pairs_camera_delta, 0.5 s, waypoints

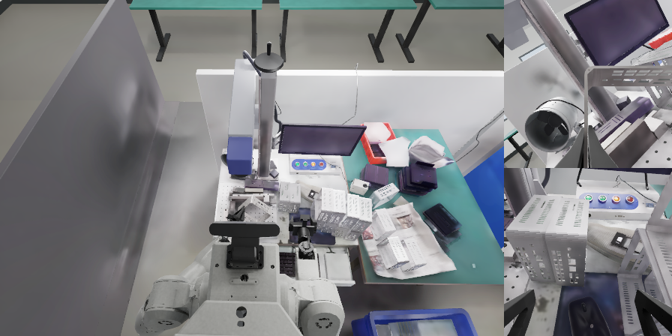R 257 261 1357, 6 -55 83, 100 2 -6, 89. L -44 212 1386, 49 -83 25, 78 55 30, 3. Camera 1431, -1 -55 -84

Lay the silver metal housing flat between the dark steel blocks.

R: position x=+2 y=-2 z=-1 | L: position x=-24 y=+18 z=+34 rotation rx=-31.1 ry=+9.4 rz=-11.0 grip=-3
